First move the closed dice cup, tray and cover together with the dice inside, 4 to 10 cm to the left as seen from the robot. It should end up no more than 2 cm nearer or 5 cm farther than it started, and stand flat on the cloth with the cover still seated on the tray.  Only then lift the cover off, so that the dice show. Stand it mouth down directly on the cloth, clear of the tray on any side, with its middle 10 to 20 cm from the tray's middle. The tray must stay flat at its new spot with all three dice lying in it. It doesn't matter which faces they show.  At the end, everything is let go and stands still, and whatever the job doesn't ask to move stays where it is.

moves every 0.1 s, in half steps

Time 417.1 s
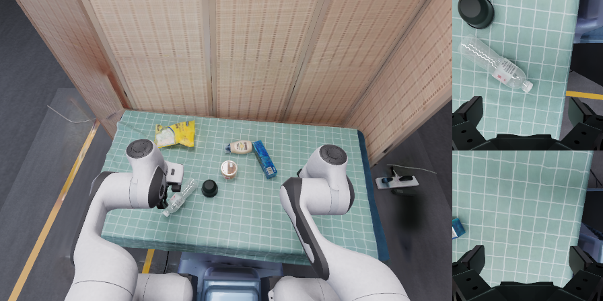C561 R574724320501600500500500400085e572639202 L450725322502600497498497400085e447638207

L513510509500506500500
L523520518500512500500
L547544539502518500500
L560556552502520500500
L570566557502520500500
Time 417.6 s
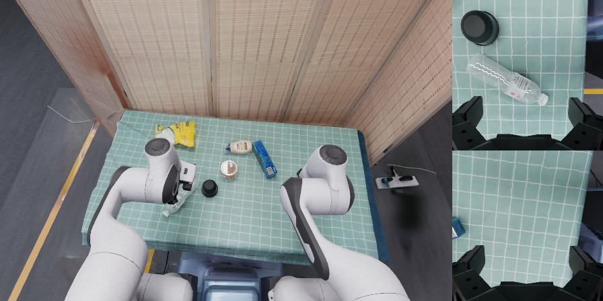C561 R574724320501600500500500400085e572639202 L460735330501600498484498401085e447634218

L570564559502522500500
L568566558502524500500
L568572556502524500500
L564578554502522500500
L560582552502522500500
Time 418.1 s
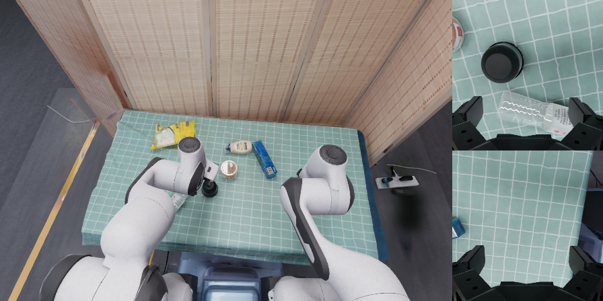C561 R574724320501600500500500400085e572639202 L478754344501600499462499407085e451631245

L549582545502520502500
L543584539502516502500
L528564524500510500500
L515546517
L505516510
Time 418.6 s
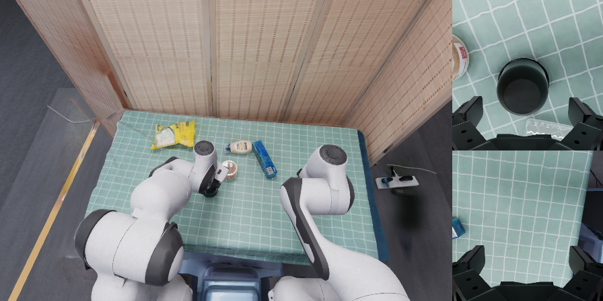C561 R574724320501600500500500400085e572639202 L486771351500600499453499412085e456634265

L500504504
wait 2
L498510504
L496520506
L497540508502502502500
L497552508
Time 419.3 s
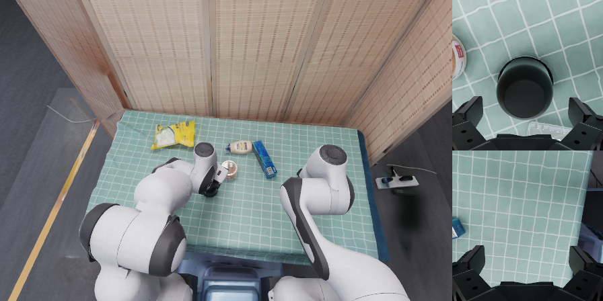C561 R574724320501600500500500400085e572639202 L485776352500600500452500412085e456636269

L498548504
L498540502
L500530502
L502532502
L502532502
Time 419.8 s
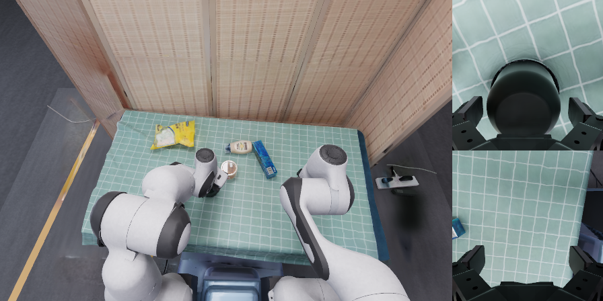C561 R574724320501600500500500400085e572639202 L485786352500600500452500412085e458639277

L500528504
L500514504500500500460
L500504502500500500460
L500500502500500500460
L500500500500500500460
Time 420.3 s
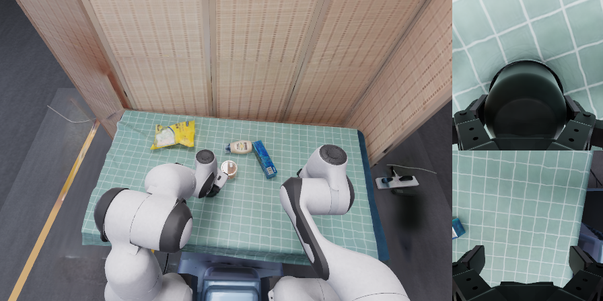C561 R574724320501600500500500400085e572639202 L485788352500600500452500412070e458641279

L500502500500500500460
L500502500500500500460
L496502498500500500460
L494502494
L483502489
L475502482
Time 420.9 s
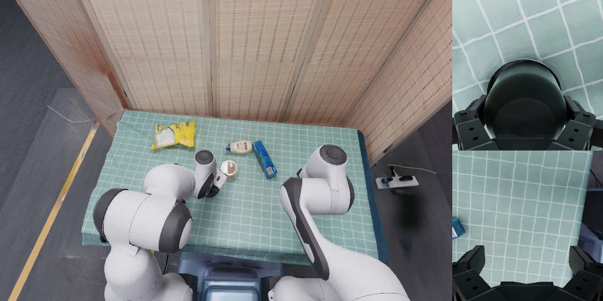C561 R574724320501600500500500400085e572639202 L483788351499600500452500412070e458640279

L469502480
L471502480
L475502484
L477502487
L484502493
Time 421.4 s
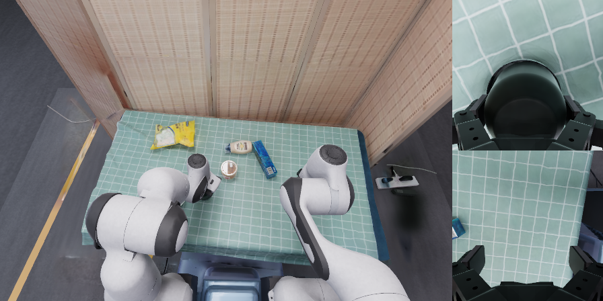C561 R574724320501600500500500400085e572639202 L477788348499600500452500412070e456639276

L486500497
L490500499
L490500499
L494500498
L494500498
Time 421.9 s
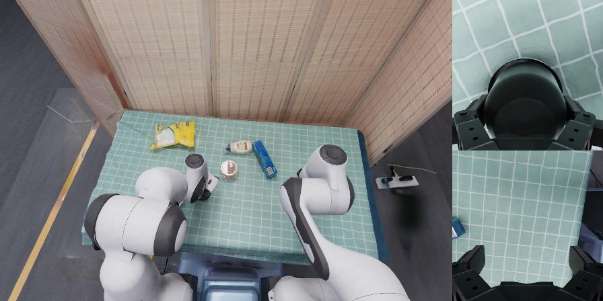C561 R574724320501600500500500400085e572639202 L475789348499600500452500412070e455639276

L496500500
L494500500
L496500500
L496500500
L496500500
L496500500
hold
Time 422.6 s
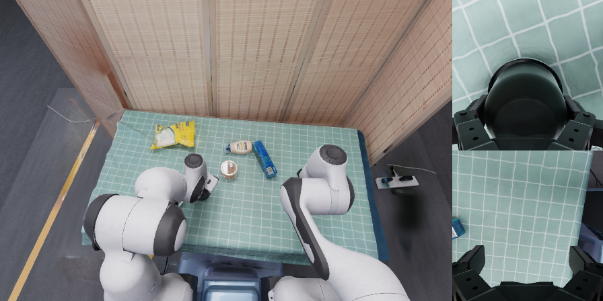C561 R574724320501600500500500400085e572639202 L474789348499600500452500412070e455639276

hold
hold
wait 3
L498500500
L496500498
L500498498
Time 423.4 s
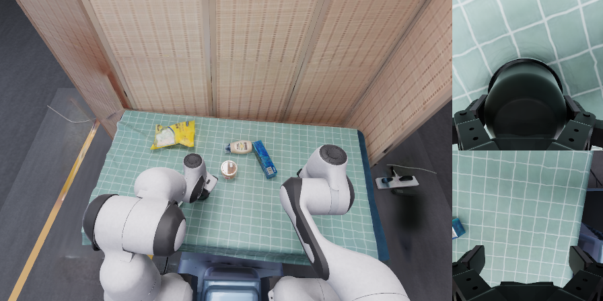C561 R574724320501600500500500400085e572639202 L474788348500600500452500412070e455639276

L504496498
L506496500
L506496500
L504498500
L504498500
L504496500
L504496500
L504498500
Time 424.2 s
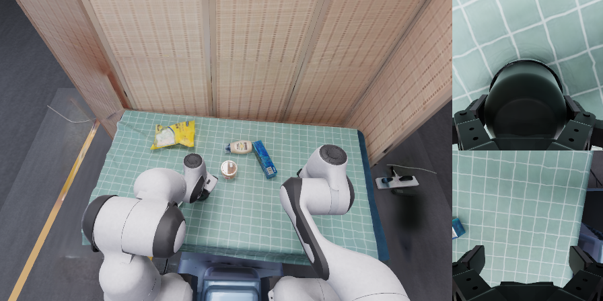C561 R574724320501600500500500400085e572639202 L474788347500600500452500412070e455638275

hold
hold
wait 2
L502500506
L503498508
L502486506
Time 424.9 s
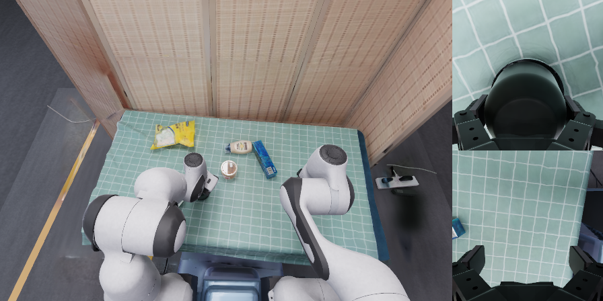C561 R574724320501600500500500400085e572639202 L474787348500600500452500412069e455638275

L500476502
L502458500
L502450498
L519462491
L535478484
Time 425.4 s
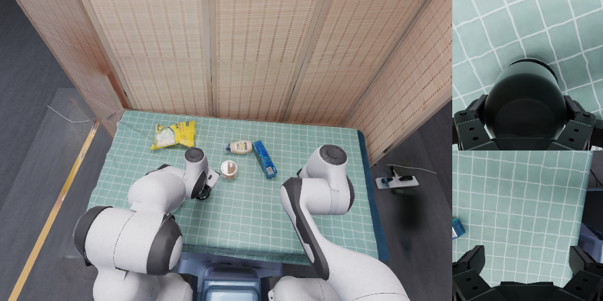C561 R574724320501600500500500400085e572639202 L477778348500600500452500412069e455635268

L570496473
L590500468
L600512465
L594526470
L569540483
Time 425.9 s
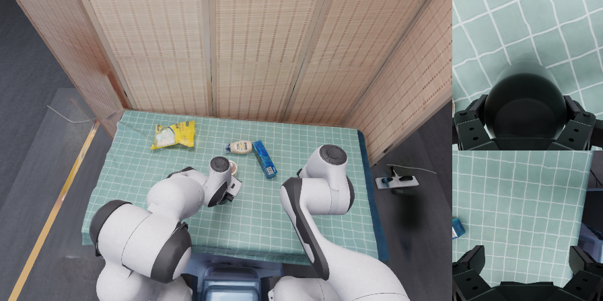C561 R574724320501600500500500400085e572639202 L501781339500600500452499412069e460636269

L549544491
L520536499
L506528502
L498516504
L498512504
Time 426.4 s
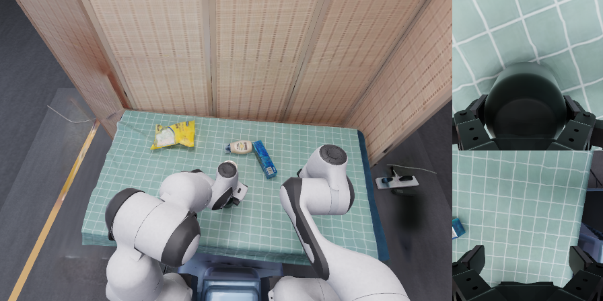C561 R574724320501600500500500400085e572639202 L505789338500600500452499412069e464640276

L500506502
hold
hold
hold
L498500502502500500516
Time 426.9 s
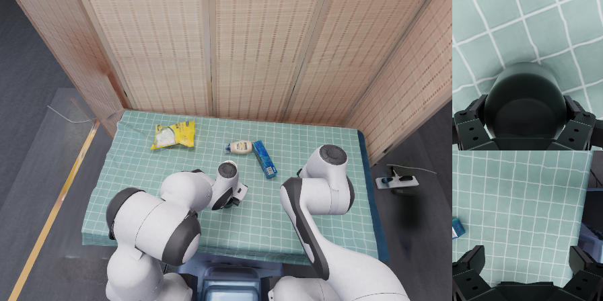C561 R574724320501600500500500400085e572639202 L506789339500600500452500412070e464640276

L498500500500500500516
L498482500500500500516
L500464500500500500510
L500422498
L500396496
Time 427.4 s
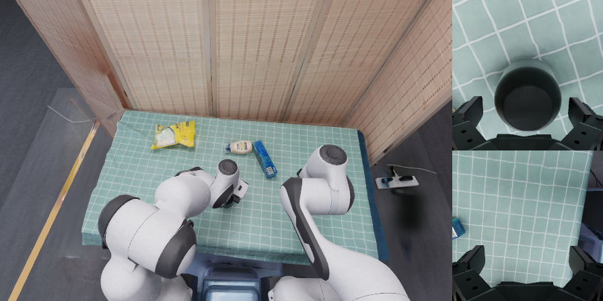C561 R574724320501600500500500400085e572639202 L506779339500600501452500412085e462637269

L498380494
L498382494
L500410496
L500432498
L500472496
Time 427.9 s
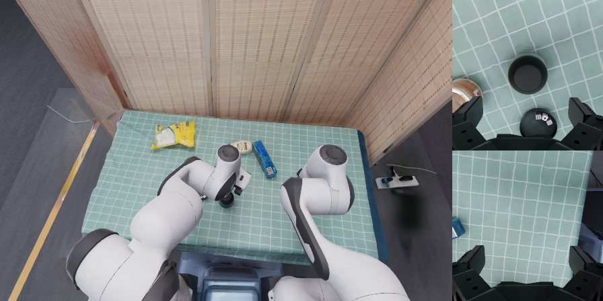C561 R574724320501600500500500400085e572639202 L506755339499600501452500412085e456631250

L500492496
hold
hold
hold
hold
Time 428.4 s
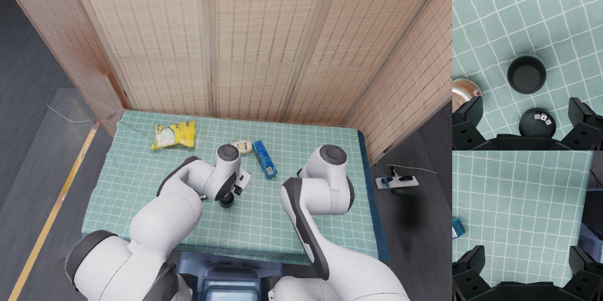C561 R574724320501600500500500400085e572639202 L505755339500600500452500412085e456631250

hold
L484506503
L470512506
L441528512
L425536513
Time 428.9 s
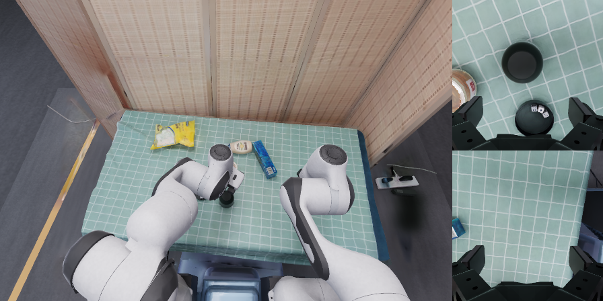C561 R574724320501600500500500400085e572639202 L497759340500600500453500412085e455631252

L419556515
L427570517
L453588511
L468598508
L490594505
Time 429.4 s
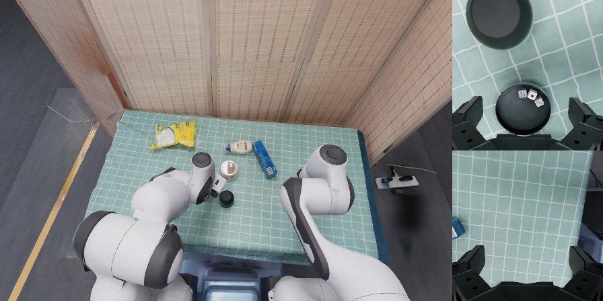C561 R574724320501600500500500400085e572639202 L483779342500600500452500412085e456635265

L496588504
L500562504
L500544504
L500528504
L500528502
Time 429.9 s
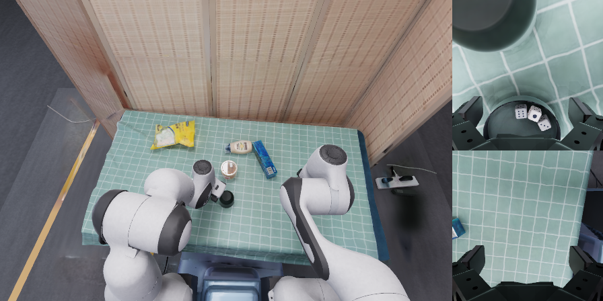C561 R574724320501600500500500400085e572639202 L483793343500600500452500412085e458640278

L500520500
L500508502
hold
hold
hold
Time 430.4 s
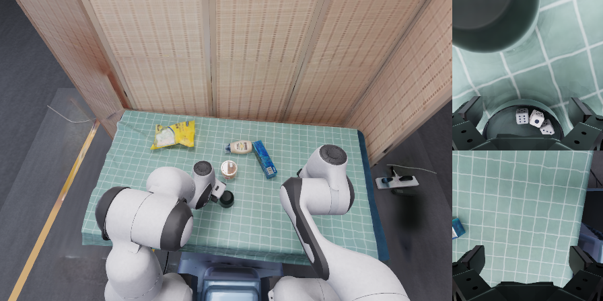C561 R574724320501600500500500400085e572639202 L483795343500600500452500412085e458641280

hold
hold
hold
L496500496
L492500497
L490500495
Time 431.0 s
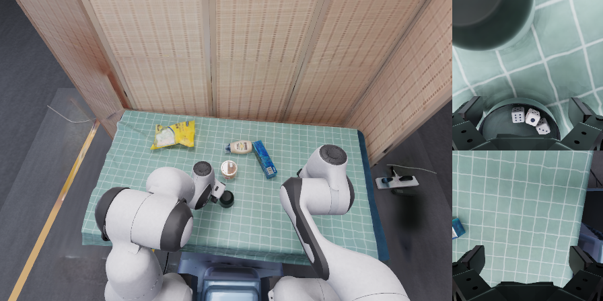C561 R574724320501600500500500400085e572639202 L482795342499600500453500412085e458641280

L492498499
L494500498
L496500498
hold
hold
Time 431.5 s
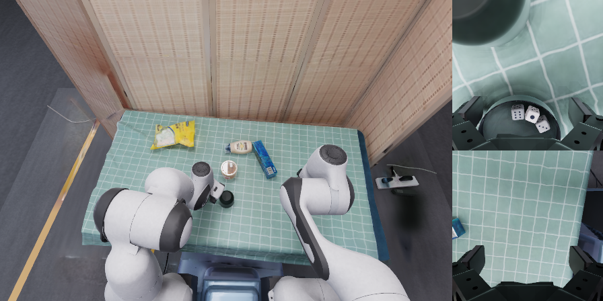C561 R574724320501600500500500400085e572639202 L481795342499600500453500412085e458641279

hold
hold
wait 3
L508500503
L516502507
L523502511
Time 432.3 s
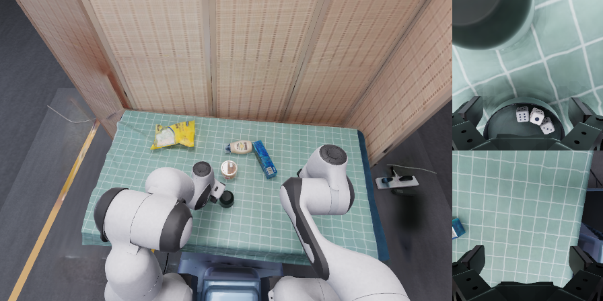C561 R574724320501600500500500400085e572639202 L483795343500600500452500412085e458641280

L525504512
L513502511
L503500512
L497502508
L497502508
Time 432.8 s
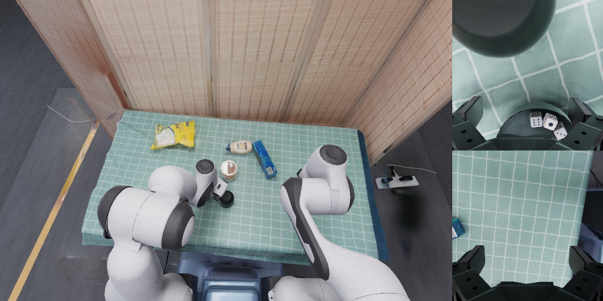C561 R574724320501600500500500400085e572639202 L485795345500600500452500412085e459642280

L498502504
L498502504
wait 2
L502500498
L502498494
L503476490
L503454490
L503418492
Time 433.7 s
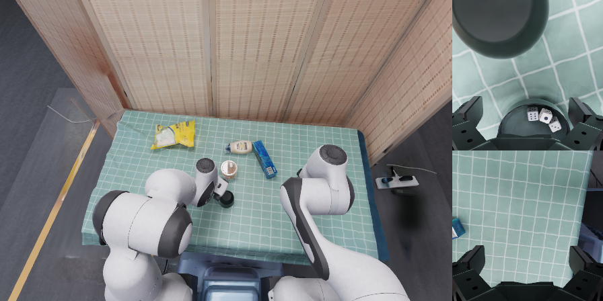C561 R574724320501600500500500400085e572639202 L485788344500600501452500412085e458639275

L500400494
L500398494
L500408494
L502438496
L502456500
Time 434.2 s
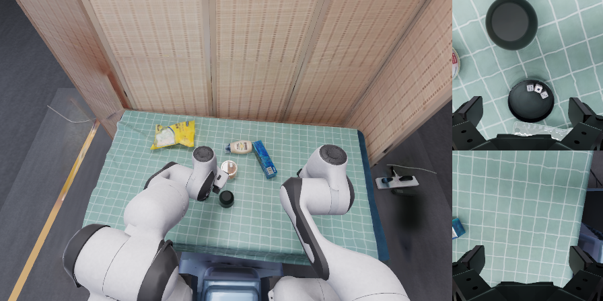C561 R574724320501600500500500400085e572639202 L485766344499600501452500412085e454632256

L502484500
L502496498
hold
hold
hold
hold
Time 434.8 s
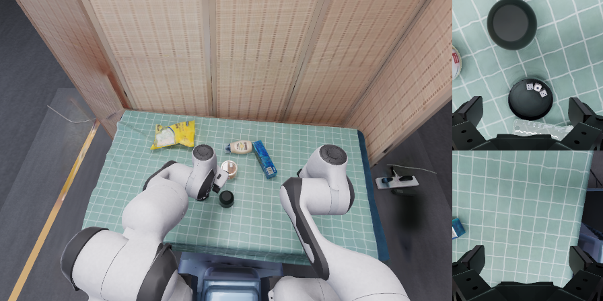C561 R574724320501600500500500400085e572639202 L485764344499600500452500412085e454632254

hold
hold
hold
hold
hold
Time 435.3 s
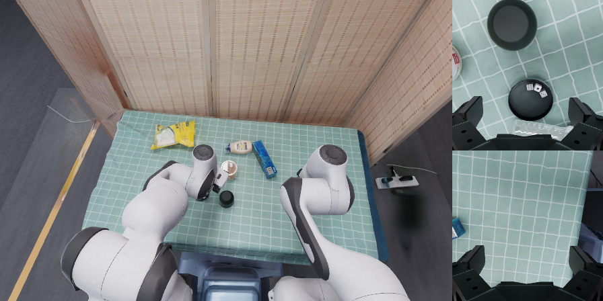C561 R574724320501600500500500400085e572639202 L485764344500600500452500412085e454632254

hold
hold
hold
hold
hold
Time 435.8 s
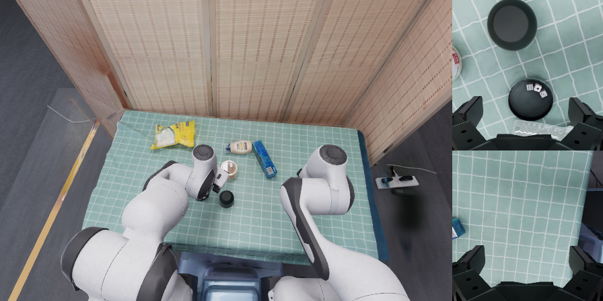C561 R574724320501600500500500400085e572639202 L485764344500600500452500412085e454632254

hold
hold
hold
hold
hold
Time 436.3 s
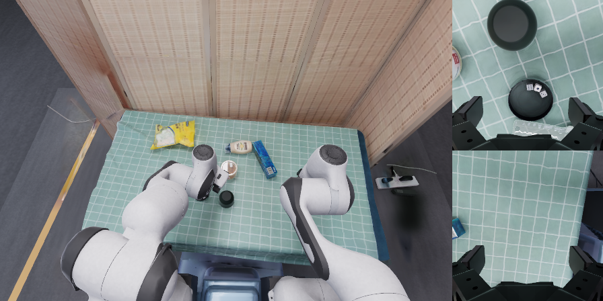C561 R574724320501600500500500400085e572639202 L485764344500600500452500412085e454632254

done
